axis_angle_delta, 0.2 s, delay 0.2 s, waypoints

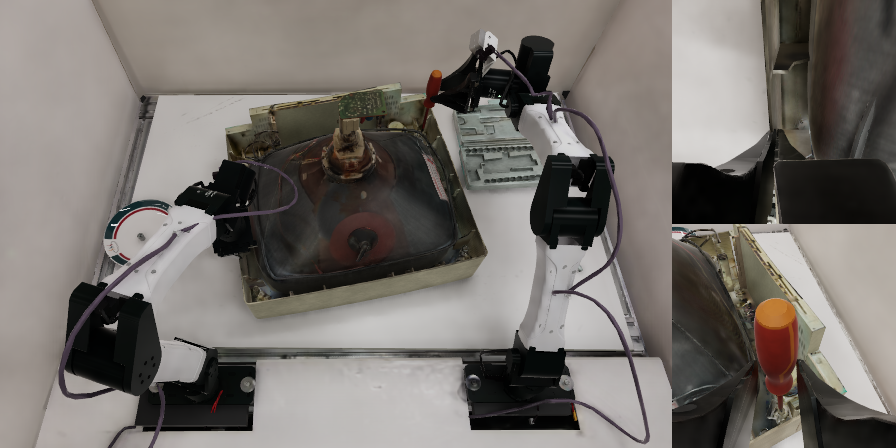R 551 -169 232, 25 96 -9, 97 -25 9, 30. L 244 240 104, 32 7 -94, 20 -98 -1, 4. Camera -172 37 964, 48 1 -87, 0 -100 -1

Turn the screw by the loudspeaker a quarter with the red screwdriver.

right position: 0.2 0.0 -0.7; rotation: 0.19 0.75 0.63 0.1; gripper: 0.0
left position: 0.0 -0.1 -0.3; rotation: 0.00 -0.14 0.99 0.4; gripper: 0.0
